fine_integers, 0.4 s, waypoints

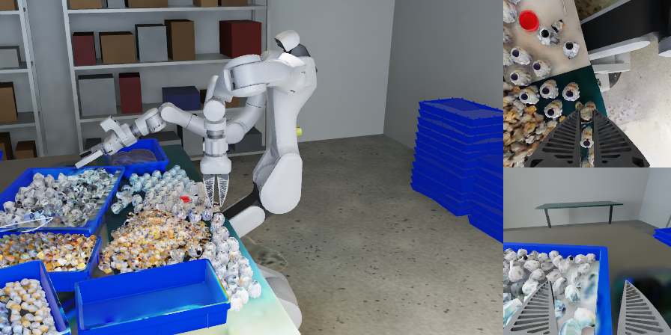R 514 -217 118, 89 2 -46, 1 -100 -3, 119. L 12 194 79, 0 -1 -100, -99 12 0, 20. Base. Camera 166 1863 816, -15 -93 -34, -99 16 0
51392,-21718,11815,-26530,121,-16216,11922,1211,19402,7869,20755,-23489,175,2043,0,0,0

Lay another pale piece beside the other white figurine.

51384,-21718,11816,-26527,122,-16225,11908,2906,10568,7065,21382,-22875,-165,1657,-23,26,4
